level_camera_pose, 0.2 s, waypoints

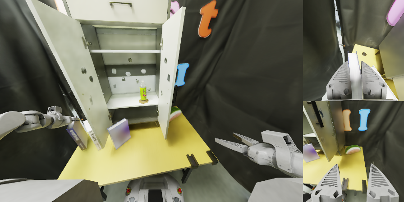R 423 423 310, -22 49 84, 97 -1 26, 119. L -644 502 528, -22 68 70, 91 -11 40, 48. Base. Camera 765, 0 51 86, 100 0 0
R606606327478549584597499526119 L339626382478568570591489540048 B500500500

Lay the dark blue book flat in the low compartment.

L340625379477568570591489541006
